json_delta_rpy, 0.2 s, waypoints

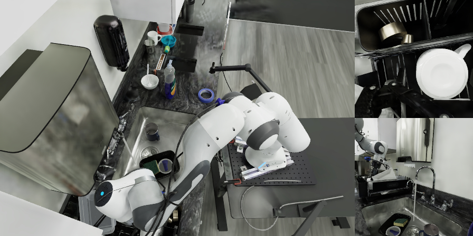R 565 354 159, -31 11 -94, 40 92 -3, 88. Camera 469 470 1081, -1 -56 -83, -100 2 0

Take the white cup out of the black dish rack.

{"arm": {"position": {"x": 2.5, "y": 2.2, "z": -4.8}, "rotation": {"roll": 1.1, "pitch": -1.5, "yaw": 0.9}, "grip": 0.95}}
